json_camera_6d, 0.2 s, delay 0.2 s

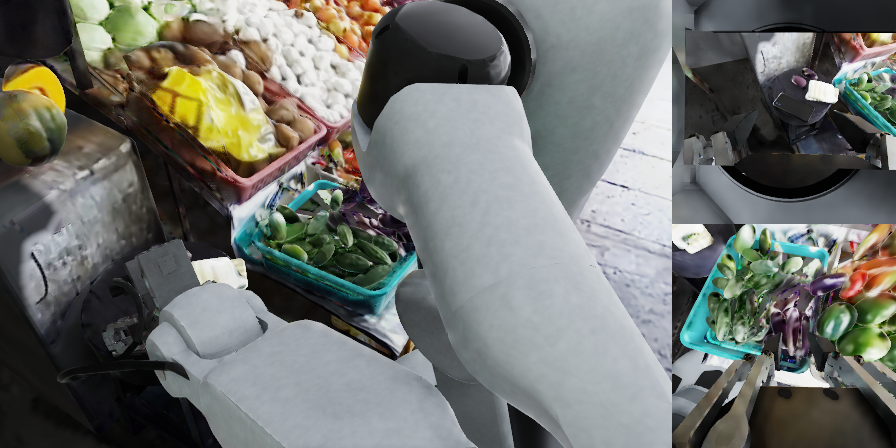R 163 -61 1116, -54 48 69, 35 -62 71, 37. L -239 113 705, -46 4 89, 82 -37 44, 98. Camera 687, 0 -75 -66
{"right": {"position": [0.163, -0.061, 1.116], "rotation": [-0.767, -0.620, -0.166, 0.347, -0.617, 0.706], "gripper": 0.037}, "left": {"position": [-0.239, 0.113, 0.705], "rotation": [-0.342, -0.930, -0.138, 0.820, -0.367, 0.439], "gripper": 0.098}}

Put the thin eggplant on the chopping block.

{"right": {"position": [0.152, -0.031, 1.145], "rotation": [-0.756, -0.641, -0.132, 0.393, -0.606, 0.692], "gripper": 0.036}, "left": {"position": [-0.239, 0.113, 0.705], "rotation": [-0.343, -0.929, -0.137, 0.820, -0.368, 0.438], "gripper": 0.098}}
